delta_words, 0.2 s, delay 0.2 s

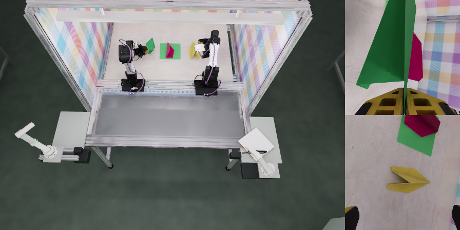R 230 1468 1332, -45 78 43, -21 -56 80, 93. L -204 1595 1442, 79 35 50, 32 -94 14, 1. Camera 1700, 0 89 45, 100 0 0

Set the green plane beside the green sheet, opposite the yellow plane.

R right 0 open 1 L left 30 down 42 away 9 tipnear 7 ccw 6 tipleft 4 close 1
